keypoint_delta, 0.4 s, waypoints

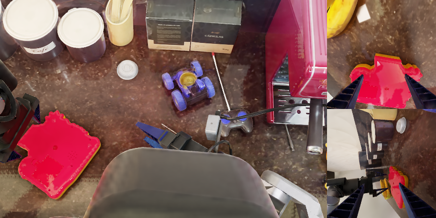R -39 802 240, -76 23 61, 18 97 -14, 72. L -312 875 249, 0 100 -1, 38 1 93, 86. Camera 931, 0 94 34, 100 0 0

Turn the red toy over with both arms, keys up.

R500501500499496501501504499 L493499514499501505502501494
